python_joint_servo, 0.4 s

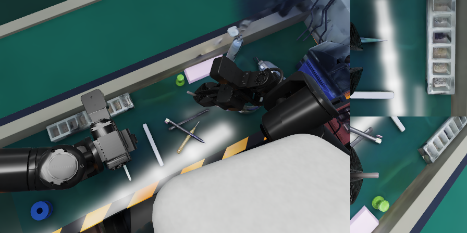R joints -16 -29 35 -133 10 74 54, 381 -25 113, 24 58 -78, 93 -38 1, 6. L joints -92 66 -131 -148 138 -24 72, 256 199 93, 16 6 -98, 35 -94 0, 23. Camera 148 58 846, 23 -2 -97, -7 -100 0
right.servo_j([-0.277, -0.508, 0.617, -2.319, 0.176, 1.298, 0.938])
right.gripper.move(0.006)
left.servo_j([-1.601, 1.152, -2.290, -2.580, 2.417, -0.415, 1.250])
left.gripper.move(0.023)

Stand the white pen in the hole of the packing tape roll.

right.servo_j([-0.144, -0.453, 0.434, -2.371, 0.183, 1.328, 0.864])
right.gripper.move(0.000)
left.gripper.move(0.024)
